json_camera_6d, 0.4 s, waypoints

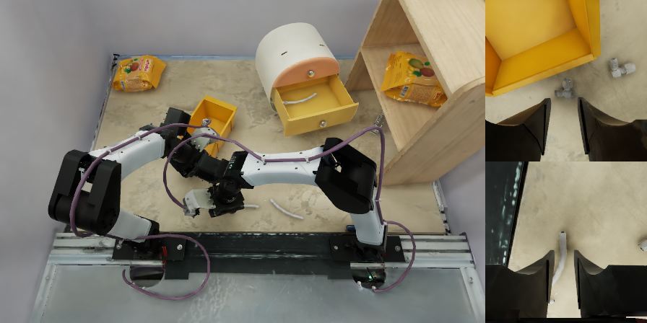R -41 137 894, -29 56 78, -39 -81 44, 26. L -171 19 946, 27 21 94, 67 66 -34, 40. Camera 879, -1 -46 -89
{"right": {"position": [-0.041, 0.137, 0.894], "rotation": [-0.873, 0.178, -0.454, -0.392, -0.809, 0.437], "gripper": 0.026}, "left": {"position": [-0.171, 0.019, 0.946], "rotation": [0.691, -0.722, -0.038, 0.672, 0.660, -0.336], "gripper": 0.040}}

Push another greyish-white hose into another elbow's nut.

{"right": {"position": [-0.045, 0.143, 0.901], "rotation": [-0.866, 0.182, -0.466, -0.408, -0.796, 0.447], "gripper": 0.027}, "left": {"position": [-0.170, 0.024, 0.960], "rotation": [0.693, -0.720, -0.020, 0.672, 0.656, -0.344], "gripper": 0.040}}
